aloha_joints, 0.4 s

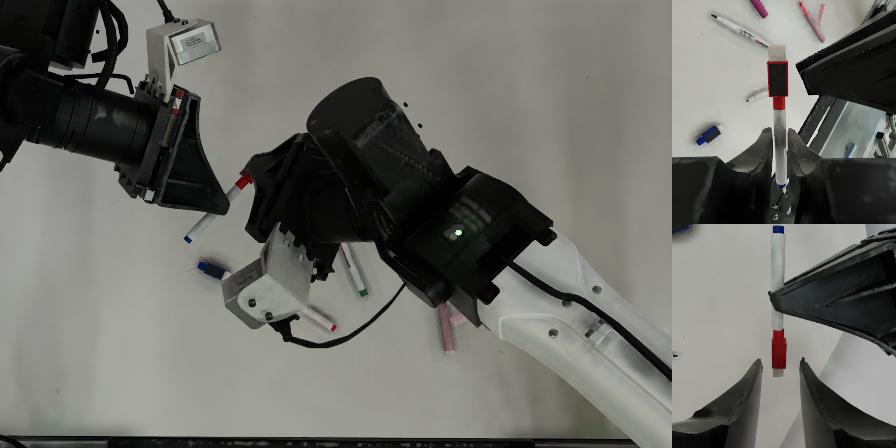R joints 43 98 76 -25 -31 -95, 306 55 185, 8 78 -62, 45 52 72, 26. L joints -15 105 85 -61 49 12, 297 104 171, -7 -77 -63, -48 -53 70, 8. Camera 163 -14 736, 18 0 -98, 1 -100 0
[-0.255, 1.825, 1.486, -1.061, 0.863, 0.204, 0.09, 0.754, 1.714, 1.328, -0.441, -0.546, -1.659, 0.31]

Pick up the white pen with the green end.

[-0.255, 1.825, 1.486, -1.061, 0.863, 0.204, 0.00, 0.787, 1.678, 1.314, -0.495, -0.392, -1.256, 0.32]
